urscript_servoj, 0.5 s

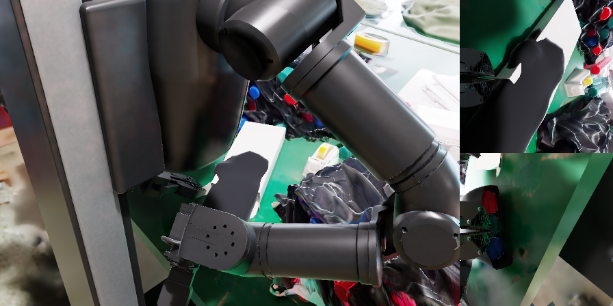R joints -25 -52 131 -128 142 14 70, 29 -52 35, 51 44 -74, -50 85 17, 0. L joints 41 47 -49 -119 12 -8 42, 136 92 25, 78 -29 -55, -35 -94 0, 1. Camera -402 -561 716, 57 59 -57, 72 -70 0
servoj([-0.4407, -0.9069, 2.2889, -2.2348, 2.4801, 0.2527, 1.2245]) # right
rq_move(255) # right
servoj([0.7239, 0.8261, -0.8547, -2.0774, 0.2083, -0.1441, 0.7327]) # left
rq_move(252) # left

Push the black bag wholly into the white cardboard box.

servoj([-0.4566, -0.8934, 2.2668, -2.2393, 2.4844, 0.2571, 1.2326]) # right
servoj([0.7242, 0.8259, -0.8564, -2.0764, 0.2126, -0.1452, 0.7271]) # left
rq_move(255) # left
